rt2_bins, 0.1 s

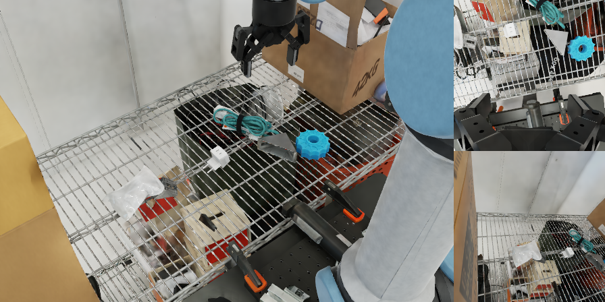R 473 -70 341, 1 1 -100, -29 -96 -1, 85. Camera -61 483 897, 53 -45 -72, -65 -76 0

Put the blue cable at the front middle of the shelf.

0 145 119 106 128 128 147 0
